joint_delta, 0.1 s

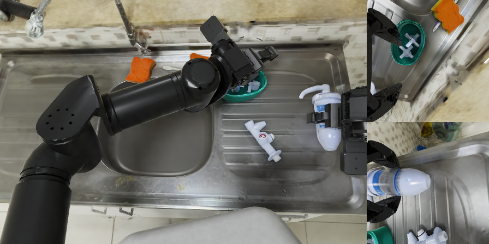R joints 98 -115 -88 -102 46 -40 59, 473 -312 69, 32 -8 -94, 4 100 -7, 65. L joints 98 170 87 -73 158 -12 51, 607 -120 120, 47 -32 -82, 38 -77 51, 92. Camera 145 -8 852, 38 11 -92, 4 -99 -10

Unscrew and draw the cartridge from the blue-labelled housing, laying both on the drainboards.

R493495508498515501490459 L500500500500500500500501
